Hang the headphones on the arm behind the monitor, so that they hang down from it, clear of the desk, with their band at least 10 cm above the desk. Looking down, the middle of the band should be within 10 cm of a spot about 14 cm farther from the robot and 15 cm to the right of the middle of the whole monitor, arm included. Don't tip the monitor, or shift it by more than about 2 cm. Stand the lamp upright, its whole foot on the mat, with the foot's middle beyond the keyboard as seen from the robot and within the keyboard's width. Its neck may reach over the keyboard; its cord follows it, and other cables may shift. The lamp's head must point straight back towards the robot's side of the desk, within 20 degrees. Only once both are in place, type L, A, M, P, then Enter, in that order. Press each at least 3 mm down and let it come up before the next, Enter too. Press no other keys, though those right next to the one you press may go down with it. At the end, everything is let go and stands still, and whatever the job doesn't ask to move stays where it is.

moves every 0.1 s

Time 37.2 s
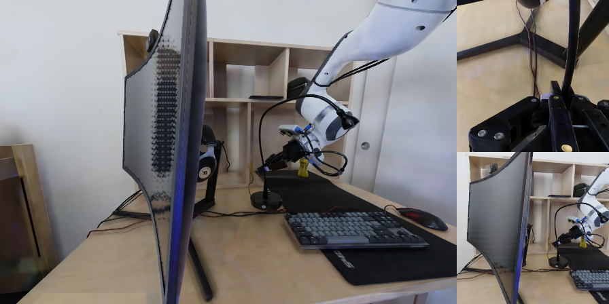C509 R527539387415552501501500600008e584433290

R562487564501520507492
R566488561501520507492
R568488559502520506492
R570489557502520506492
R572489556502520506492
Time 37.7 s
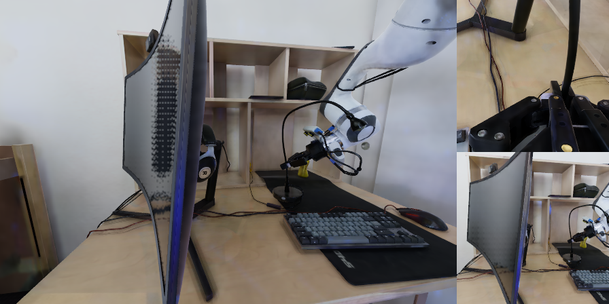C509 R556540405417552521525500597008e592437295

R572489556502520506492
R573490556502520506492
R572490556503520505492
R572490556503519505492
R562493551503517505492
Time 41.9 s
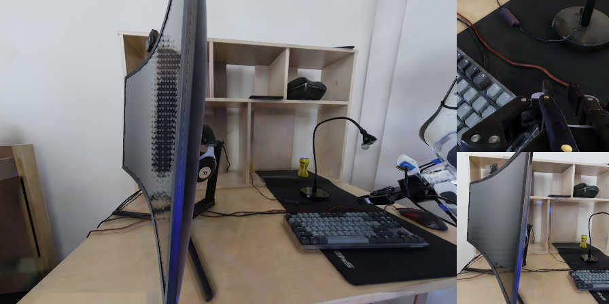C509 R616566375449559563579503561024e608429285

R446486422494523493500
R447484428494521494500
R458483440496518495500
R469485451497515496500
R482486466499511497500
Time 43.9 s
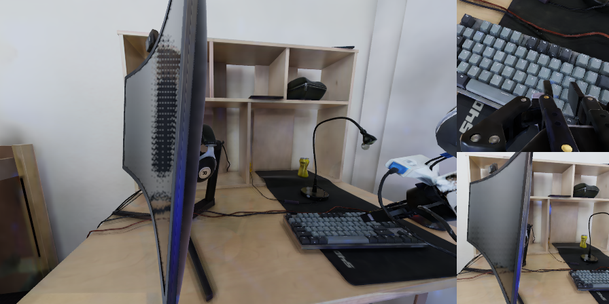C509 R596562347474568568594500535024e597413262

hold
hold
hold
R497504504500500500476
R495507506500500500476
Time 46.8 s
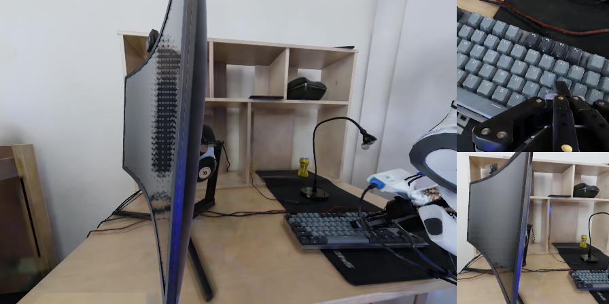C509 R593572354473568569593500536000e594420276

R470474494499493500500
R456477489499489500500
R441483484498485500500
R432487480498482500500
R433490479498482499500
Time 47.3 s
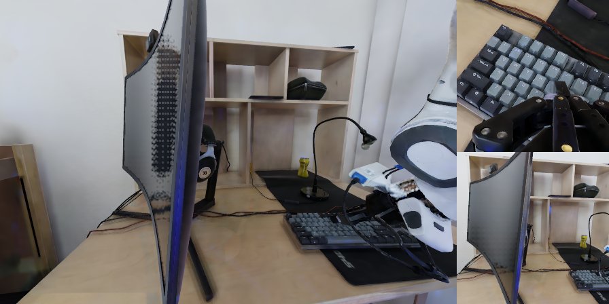C509 R577569354464566566588500547000e591419273

R437491480498483498500
R453492483498486498500
R467493487498489497500
R485496495499493497500
R496499502499496497500
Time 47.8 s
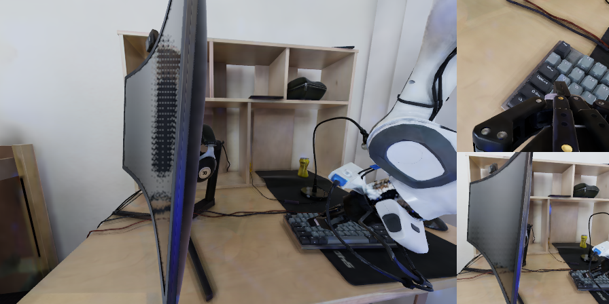C509 R557568350454566559579501561000e586419272

R502502504498498497500
R503504505498498497500
R504505503498498497500
R504505502498498497500
R505504500498499497500
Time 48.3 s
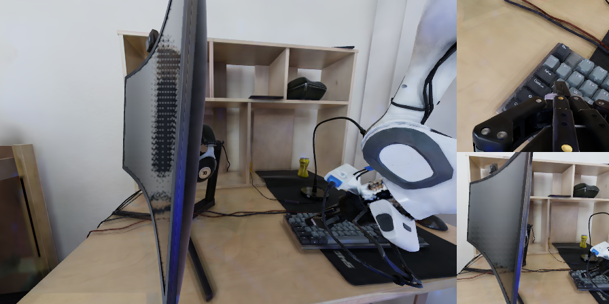C509 R557570352453566559579501561000e586420274

R505503499498499498500
R505504498498499498500
R505505498
R505507498
R505508499
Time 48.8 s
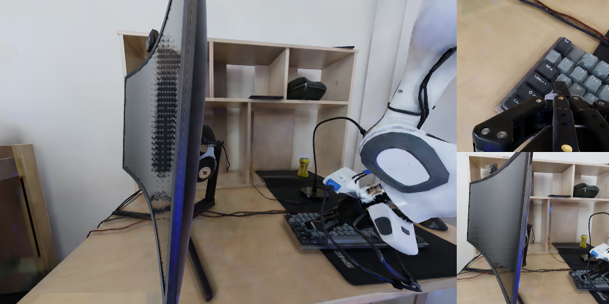C509 R557572352454567558579501561000e585422277

R505505499
R504502500
R505500499
R505500499
R505500499
R505500499
R505500499
R505500499
R505492499
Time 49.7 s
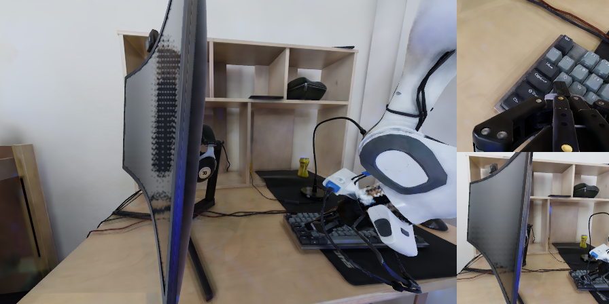C509 R557573352454567557578501562000e585422277

R504483499
R512477497500502499500
R519471494500505499500
R536473488499509500500
R549477481499513501500
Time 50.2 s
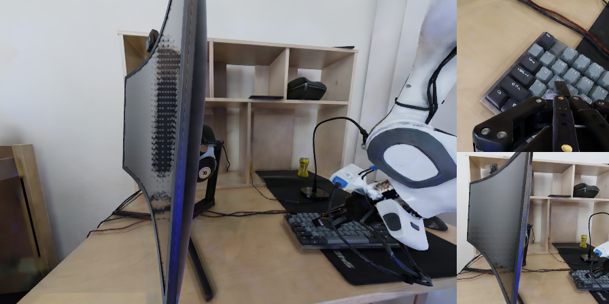C509 R563571353457568559580499560000e586420275

R559483476499516502500
R564486474500518502500
R552488478501515503500
R537488483502512503500
R517490493503507503500
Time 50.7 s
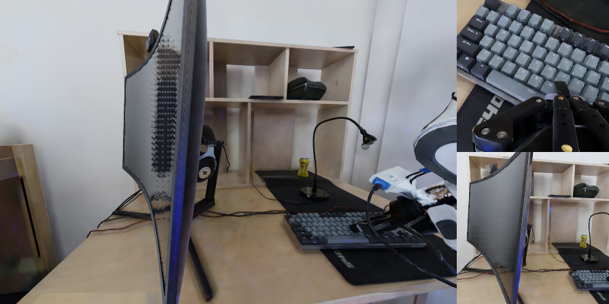C509 R587571346469570564590499544000e593417270

R503493502503504503500
R495494506503502502500
R494496508502502502500
R494498508
R494500508
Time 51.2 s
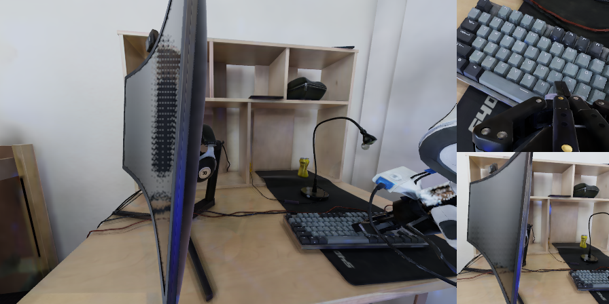C509 R588570347470569566591500542000e594417271

R494501506
R494502504
R494504503
R494505503
R494506503
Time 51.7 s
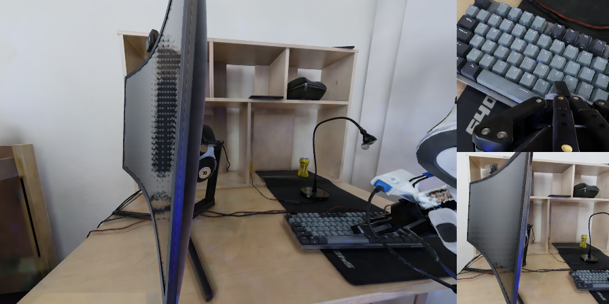C509 R588572347470569565591500542000e593418273

R494507504
R495505504
R495503503
R496502502
R497501502
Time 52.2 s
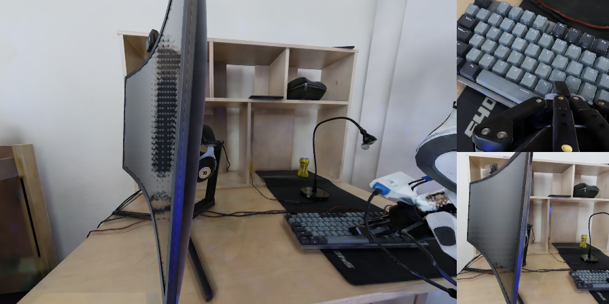C509 R588574347469569566591500542000e593419274

R497501502
R497501502
R497501501
R497501501
R497501501
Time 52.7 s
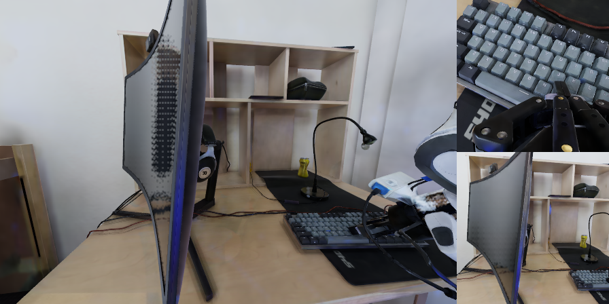C509 R588574348470568567591500541000e593419274

R497501500
R497501500
R497493500
R497484500
R507477505500502500500
R518470509500504500500
R528472513500507501500
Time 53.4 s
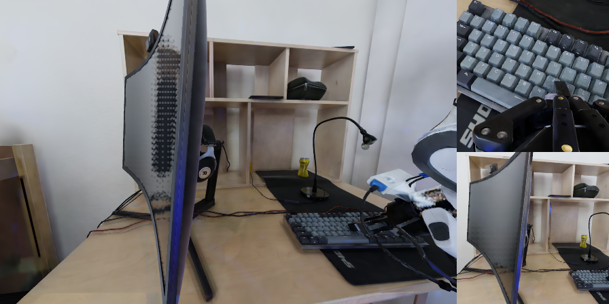C509 R589571350472568568592499539000e593419274

R533477514500508501500
R526487513499506501500
R516496511499504501500
R507502509
R502506507
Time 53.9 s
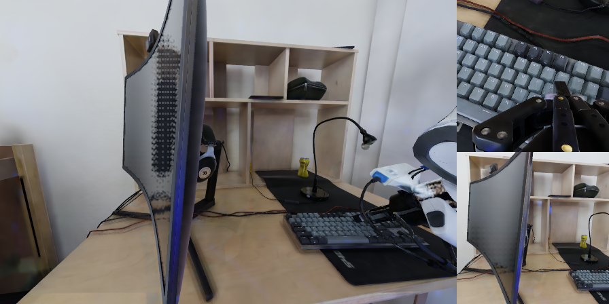C509 R596569355476567570594499533000e595419273

R501508505
R501508504
R500507502
R499506502
R499502502
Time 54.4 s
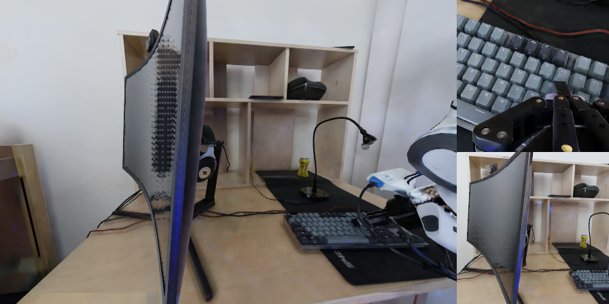C509 R597573356476568569594499534000e595421277

hold
hold
hold
R500492499
R500484499
R508477496499502501500
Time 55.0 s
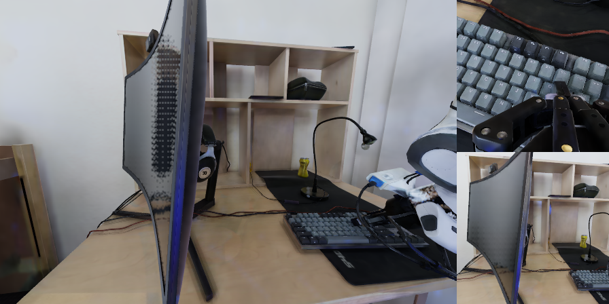C509 R597573357476568570595500533000e595421277

R516471492499503501500
R531474484499506500500
R544478476500508500500
R544483474500508500500
R538487475500507500500
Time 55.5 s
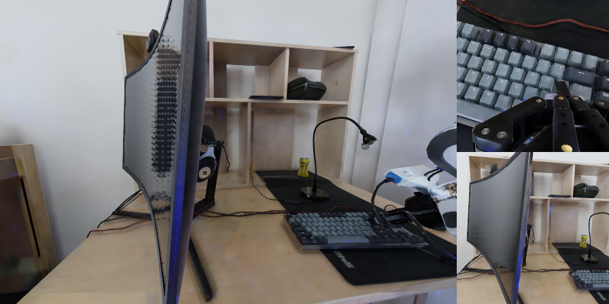C509 R607570354482569570597500525000e598419274

R521491487501504501500
R507494498
R499497504
R497500506
R498503505
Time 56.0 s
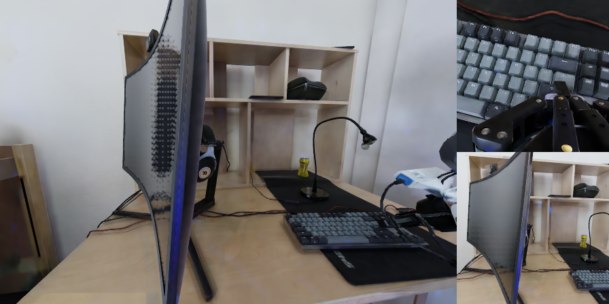C509 R613571352485569571598500521000e599419274

R499505504
R499506503
R499506503
R499502502
hold
